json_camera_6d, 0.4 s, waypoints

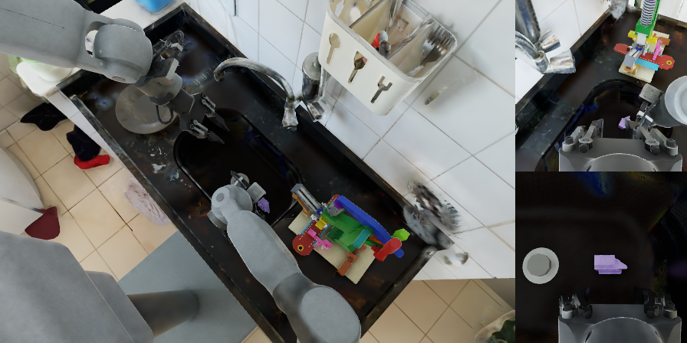R -5 134 1040, 18 16 97, 71 66 -24, 69. L -83 -88 748, 56 41 72, -28 91 -30, 34. Camera 1080, 0 -34 -94
{"right": {"position": [-0.005, 0.134, 1.040], "rotation": [0.678, -0.735, 0.000, 0.713, 0.658, -0.243], "gripper": 0.069}, "left": {"position": [-0.083, -0.088, 0.748], "rotation": [0.779, 0.029, -0.626, -0.278, 0.911, -0.304], "gripper": 0.034}}

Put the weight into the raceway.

{"right": {"position": [0.019, 0.126, 1.081], "rotation": [0.680, -0.734, 0.000, 0.711, 0.659, -0.246], "gripper": 0.070}, "left": {"position": [-0.083, -0.089, 0.748], "rotation": [0.779, 0.030, -0.627, -0.279, 0.911, -0.303], "gripper": 0.034}}
